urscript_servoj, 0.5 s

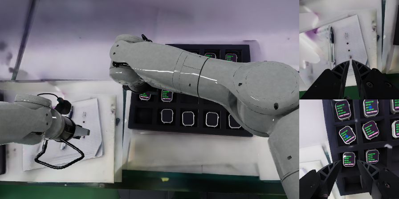R joints -23 -98 -8 -56 160 12 -75, 373 133 42, 0 -1 -100, -16 -99 1, 43. L joints -45 -37 99 -122 -131 18 19, 234 341 60, 0 0 -100, -9 -100 0, 16. Camera 137 -2 846, 26 14 -96, 3 -99 -14
servoj([-0.4017, -1.7118, -0.1385, -0.9859, 2.7917, 0.2129, -1.3047]) # right
rq_move(133) # right
servoj([-0.7845, -0.6500, 1.7240, -2.1308, -2.2783, 0.3130, 0.3373]) # left
rq_move(208) # left

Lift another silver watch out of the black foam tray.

servoj([-0.4174, -1.7231, -0.1484, -0.9575, 2.7775, 0.2227, -1.2831]) # right
rq_move(135) # right
rq_move(205) # left
